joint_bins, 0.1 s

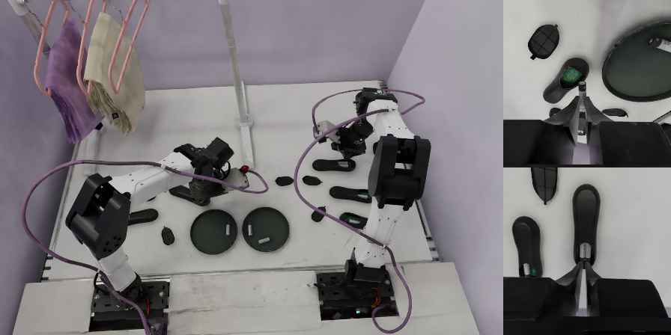R joints -9 116 92 -67 -19 -97, 383 -340 72, 3 32 -95, 100 -3 2, 4. L joints -41 102 72 -53 -4 35, 262 116 68, 14 -4 -99, -96 -23 -13, 9. Camera -166 -26 967, 50 -1 -86, -5 -100 -1

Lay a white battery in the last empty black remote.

128 128 128 128 128 128 10 131 130 130 126 130 169 0
